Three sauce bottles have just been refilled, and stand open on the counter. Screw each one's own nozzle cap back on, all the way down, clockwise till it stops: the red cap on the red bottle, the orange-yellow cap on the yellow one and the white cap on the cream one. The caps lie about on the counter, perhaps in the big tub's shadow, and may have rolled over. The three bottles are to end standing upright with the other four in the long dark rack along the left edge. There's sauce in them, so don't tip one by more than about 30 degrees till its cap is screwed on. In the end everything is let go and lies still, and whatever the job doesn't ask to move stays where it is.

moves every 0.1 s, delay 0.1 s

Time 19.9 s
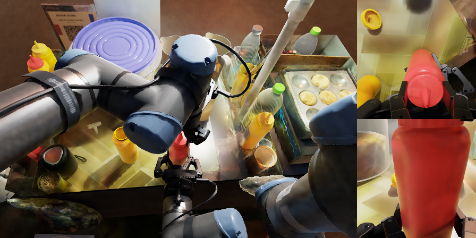C561 R509671319502532595600499498059 L509644315500600500586500450046

R500500499501500501528
R500500499501500501528 L500499500
R500498493501500501528 L500490500
R500496487500500500522 L500481500
R499489470499499500509 L498460501
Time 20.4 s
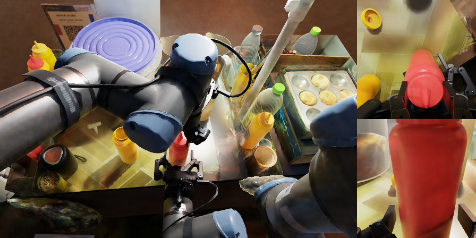C561 R510670318502531595600500498083 L509643315500600499586500449046

R498483458 L496446502501499500490
R497468473491492500500 L484440508501497500490
R497474492491492500500 L486464507501497500490
R499469509485487500500 L478466511500496500490
R498479506491491499500 L487480506
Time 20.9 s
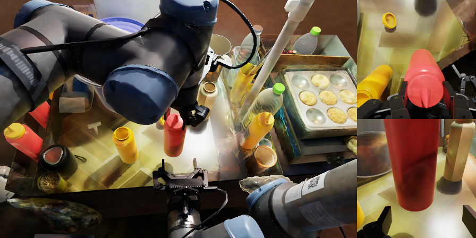C561 R509660307495540591600500506087 L505623317500600500588500452046

R500473511486488498494 L475467512501496500490
R499478510489489497494 L485483506
R500471514484486497495 L473469512501495499490
R499475511488488498500 L485482506500497499490
R499488516486484495495 L473469513500495499490
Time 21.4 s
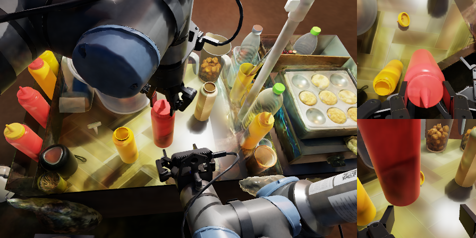C561 R508649312480559578597500525081 L495612322500600500590500457046

R496500516489482495495 L485482506
R495507523485474492495 L472470513501495500490
R495503517489479495500 L485483506
R496521523491476495500 L471472513500496500490
R494538524493475495500 L465470514499495500490
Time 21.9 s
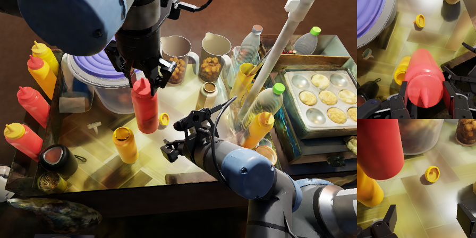C561 R506649320464575555584500555076 L485602326500600500593500462046

R494547538492469492493 L450461521499493500490
R493539542492469491493 L449465520499493500490
R494531550493469491490 L446471520499494501490
R495527552494470490500 L444474521499494501490
R496520548496474491495 L442480521498494501490
